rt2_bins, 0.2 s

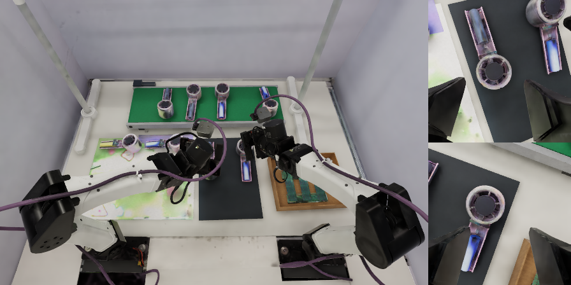R 331 -145 102, 70 26 -66, 38 -93 3, 75. L 259 28 118, 69 -31 -65, -26 -95 17, 74. Camera -113 9 851, 52 0 -86, 2 -100 2

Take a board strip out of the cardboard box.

0 113 111 126 126 140 117 32 129 128 133 111 124 131 32
